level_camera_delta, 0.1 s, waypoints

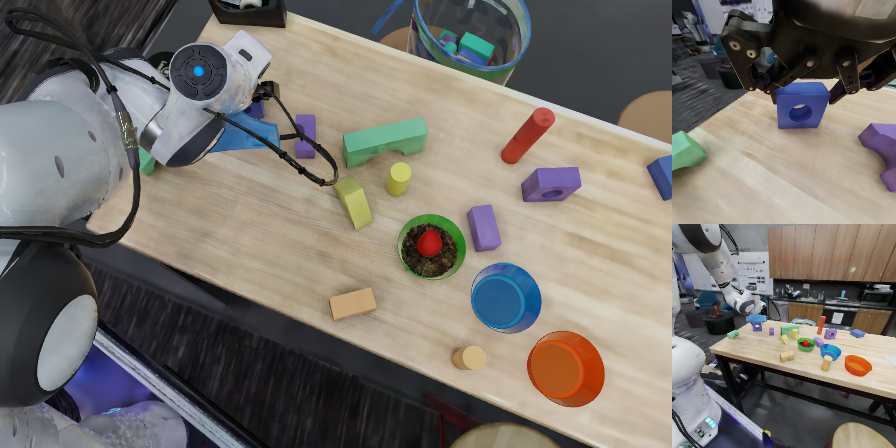R -183 820 515, -4 89 46, 100 0 7, 87. Camera 876, 0 95 30, 100 0 0

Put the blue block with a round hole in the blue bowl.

R498500501500499499462
